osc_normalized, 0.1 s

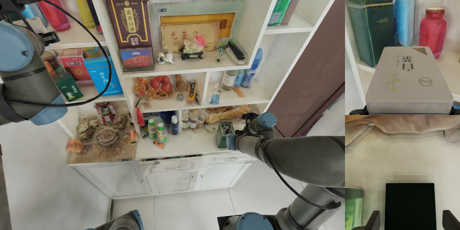R 500 -487 53, 33 -2 -94, -7 -100 -1, 80. L 497 368 727, 85 41 -35, 44 -90 0, 77. Camera -44 -18 972, 64 -4 -77, -8 -100 -2

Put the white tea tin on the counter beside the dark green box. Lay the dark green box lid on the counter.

[-0.001, 0.000, -0.003, 0.000, 0.000, 0.000, -0.81, 0.001, -0.002, 0.000, 0.000, 0.000, 0.000, -0.21]
